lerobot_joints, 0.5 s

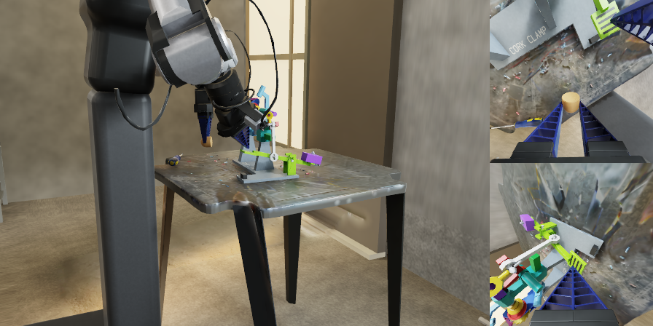R joints -11 -43 54 -132 -3 66 55, 270 -69 103, 50 25 -83, -82 -17 -54, 0. L joints -37 34 -59 -124 43 97 39, 193 54 107, 0 -13 -99, -50 -86 11, 31. Camera -218 -1180 325, 39 90 -22, 92 -40 0
{"right_j1.pos": -11.2, "right_j2.pos": -43.4, "right_j3.pos": 54.0, "right_j4.pos": -131.8, "right_j5.pos": -3.4, "right_j6.pos": 65.9, "right_j7.pos": 55.5, "right_grip.pos": 0, "left_j1.pos": -37.1, "left_j2.pos": 34.2, "left_j3.pos": -58.6, "left_j4.pos": -124.3, "left_j5.pos": 43.1, "left_j6.pos": 97.2, "left_j7.pos": 38.6, "left_grip.pos": 30}

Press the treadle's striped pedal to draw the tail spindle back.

{"right_j1.pos": -11.2, "right_j2.pos": -43.4, "right_j3.pos": 53.9, "right_j4.pos": -131.8, "right_j5.pos": -3.5, "right_j6.pos": 65.9, "right_j7.pos": 55.5, "right_grip.pos": 0, "left_j1.pos": -40.0, "left_j2.pos": 35.5, "left_j3.pos": -57.0, "left_j4.pos": -132.8, "left_j5.pos": 39.9, "left_j6.pos": 102.7, "left_j7.pos": 13.5, "left_grip.pos": 0}
